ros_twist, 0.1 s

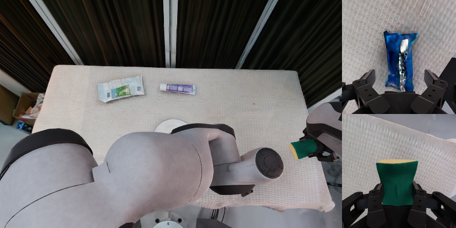R 384 -500 110, -3 8 -100, -95 -32 0, 44. L 278 -243 38, 0 0 -100, -89 -45 0, 85. Camera 197 -30 846, 37 3 -93, 5 -100 -1

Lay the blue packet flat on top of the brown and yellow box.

right_twist: {linear: {x: 0.000, y: 0.000, z: 0.000}, angular: {x: 0.00, y: 0.00, z: 0.00}}
right_gripper: {position: 0.004}
left_twist: {linear: {x: 0.000, y: 0.000, z: -0.029}, angular: {x: 0.00, y: 0.00, z: 0.00}}
left_gripper: {position: 0.085}
